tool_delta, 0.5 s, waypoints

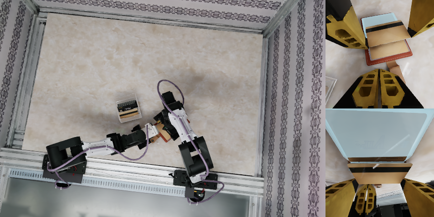R 12 1420 158, -20 95 -23, 67 -4 -74, 84. L -58 1438 144, 61 72 32, 46 0 -89, 0. Camera 1451, 0 98 18, 100 0 0

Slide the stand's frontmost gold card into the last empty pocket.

R501499504502500498494 L515499501501504499500
